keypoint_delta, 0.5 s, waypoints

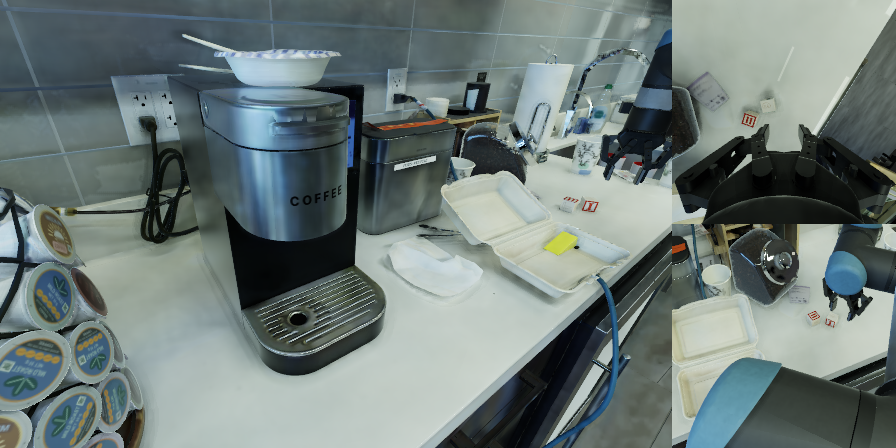R 691 266 743, 0 100 0, 87 0 -49, 47. Camera 377, 1 48 88, 100 -2 0

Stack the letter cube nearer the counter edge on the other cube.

R481566541504499486495499514
